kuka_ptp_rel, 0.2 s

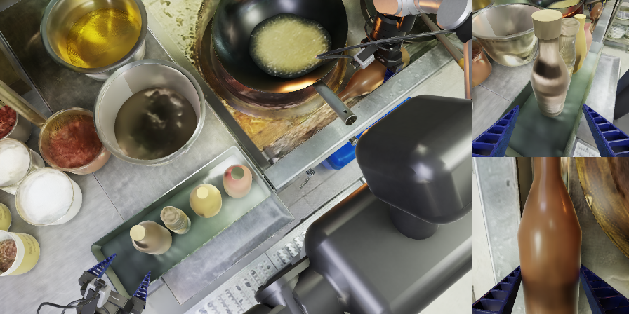R joints 94 -157 -48 -57 33 -60 -13, 324 -423 11, -27 17 -95, 96 1 -28, 77. L joints -5 94 -51 -56 7 -85 45, 261 456 166, 42 -79 -46, -88 -47 0, 91. Camera 109 263 1165, 21 -16 -97, -59 -81 0

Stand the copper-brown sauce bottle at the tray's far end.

R: PTP_REL {A1 -0.08, A2 0.05, A3 0.07, A4 -0.18, A5 0.01, A6 0.15, A7 0.05}
R: GRIP(55.6)
L: GRIP(91.3)
